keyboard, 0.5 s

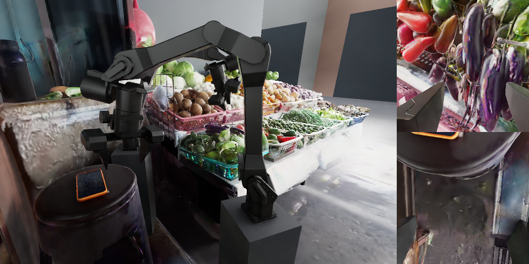R -194 228 445, -21 98 3, 74 14 66, 86. L 129 161 880, 32 90 30, -48 42 -77, 47. Camera 343, 0 32 95, 100 1 0

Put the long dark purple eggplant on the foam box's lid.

L> d27 f57 w11 q4 j5 x1
